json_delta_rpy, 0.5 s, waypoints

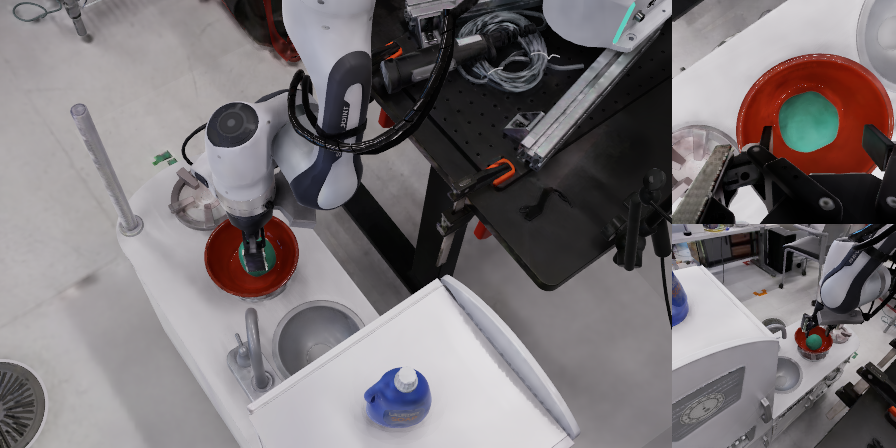R 585 -44 104, -1 3 -100, 46 89 2, 79. Camera 814 553 1381, -25 -39 -89, -84 54 0

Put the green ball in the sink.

{"arm": {"position": {"x": 5.4, "y": -3.5, "z": -55.2}, "rotation": {"roll": -1.6, "pitch": -0.6, "yaw": -2.1}, "grip": 0.85}}
